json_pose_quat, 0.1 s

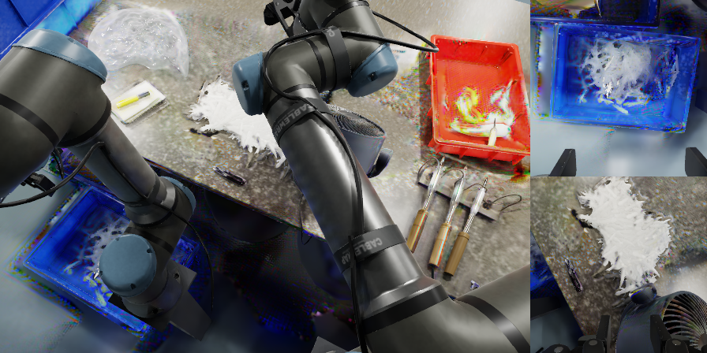R 459 100 381, 15 24 -96, 88 -47 2, 36. L 84 690 14, 0 0 -100, 9 -100 0, 88. Camera -69 -102 1022, 42 21 -88, 45 -89 0
{"right": {"position": [0.459, 0.100, 0.381], "rotation": [0.066, -0.848, -0.510, -0.127], "gripper": 0.036}, "left": {"position": [0.084, 0.690, 0.014], "rotation": [0.001, -0.999, -0.045, 0.000], "gripper": 0.088}}

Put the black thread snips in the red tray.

{"right": {"position": [0.459, 0.105, 0.372], "rotation": [0.066, -0.847, -0.513, -0.124]}, "left": {"gripper": 0.087}}
